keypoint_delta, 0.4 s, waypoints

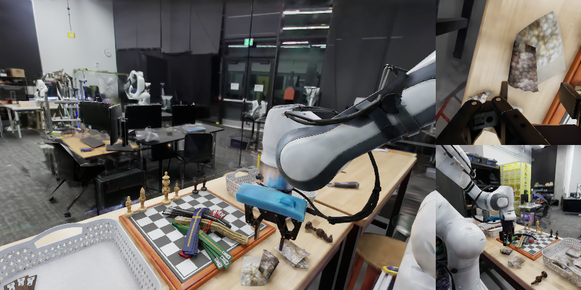R 151 360 458, 1 100 0, -86 1 50, 57. Camera 443, 1 24 97, 100 -6 0

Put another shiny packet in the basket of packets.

R505557495498500501495499495
